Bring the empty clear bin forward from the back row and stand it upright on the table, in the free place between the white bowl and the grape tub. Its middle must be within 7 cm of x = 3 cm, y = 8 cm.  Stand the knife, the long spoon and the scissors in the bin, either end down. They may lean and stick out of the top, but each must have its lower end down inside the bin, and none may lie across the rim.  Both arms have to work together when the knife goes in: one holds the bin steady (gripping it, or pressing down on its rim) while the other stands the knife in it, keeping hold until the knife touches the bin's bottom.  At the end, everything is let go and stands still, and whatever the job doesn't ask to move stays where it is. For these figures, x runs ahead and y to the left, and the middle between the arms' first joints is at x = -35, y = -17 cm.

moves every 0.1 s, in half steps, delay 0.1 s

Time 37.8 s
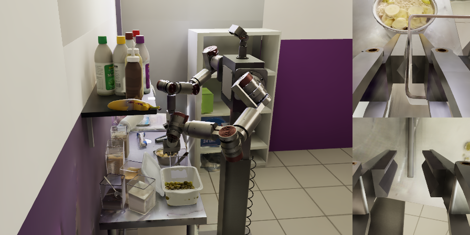C521 R493720705500600499466501594028e527643757 L492701638494564576599497511005e554633540

R502550502
R500522500
R500506502
hold
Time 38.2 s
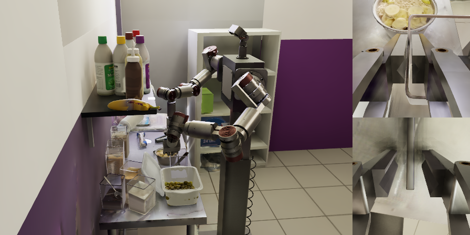C521 R493729705501600499466501594027e528645758 L492701638494564576599497511005e554633540

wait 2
R500502500
R500504500
R500504500
R500504500
R500506500
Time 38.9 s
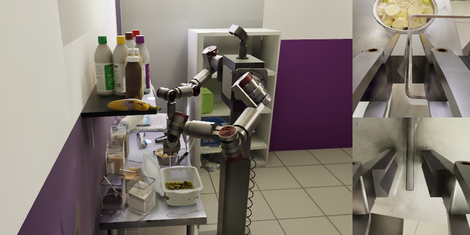C521 R493730705501600499466501594027e528645758 L492701638494564576599497511005e554633540

R500506500
R500504500
R500504500
R500506500
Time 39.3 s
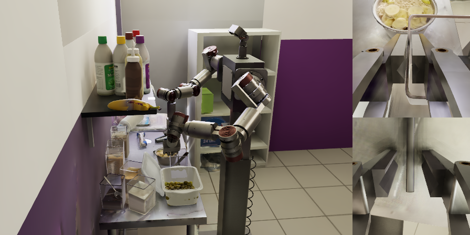C521 R493730705501600499466501594027e528645758 L492701638494564576599497511005e554633540

R500500500
R500500500
R500500500
R500498502
R502496502
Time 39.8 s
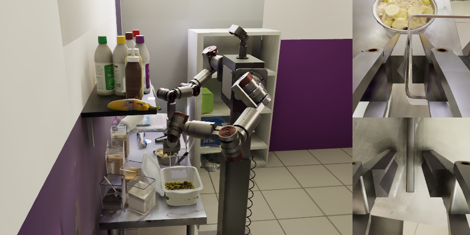C521 R493730705501600499466501594027e528645758 L492701638494564576599497511005e554633540

hold
hold
hold
hold
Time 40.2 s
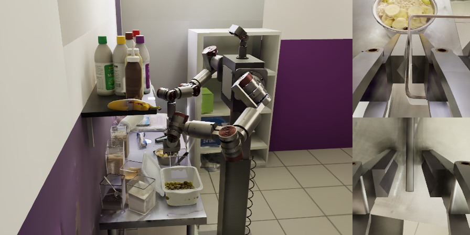C521 R493730705501600499466501594027e528646758 L492701638494564576599497511005e554633540

hold
R500498500
R498498500500500500472
R498498500500500500472
R500498500500500500485
R500500500500500500492
